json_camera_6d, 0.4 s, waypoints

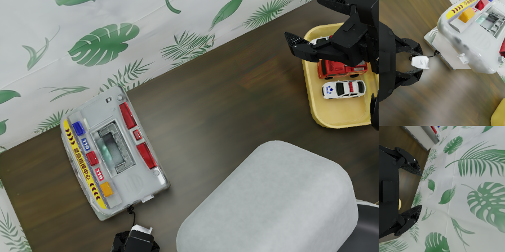R 216 -219 955, -59 -46 67, 70 -70 13, 92. L -115 255 1095, 6 -32 94, 95 30 5, 43. Camera 1144, 0 -18 -98
{"right": {"position": [0.216, -0.219, 0.955], "rotation": [-0.411, -0.541, -0.734, 0.697, -0.705, 0.130], "gripper": 0.092}, "left": {"position": [-0.115, 0.255, 1.095], "rotation": [0.303, -0.896, -0.325, 0.951, 0.304, 0.049], "gripper": 0.043}}

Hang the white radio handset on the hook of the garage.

{"right": {"position": [0.216, -0.219, 0.955], "rotation": [-0.411, -0.541, -0.734, 0.697, -0.705, 0.130], "gripper": 0.092}, "left": {"position": [-0.119, 0.256, 1.095], "rotation": [0.300, -0.899, -0.320, 0.953, 0.300, 0.049], "gripper": 0.000}}
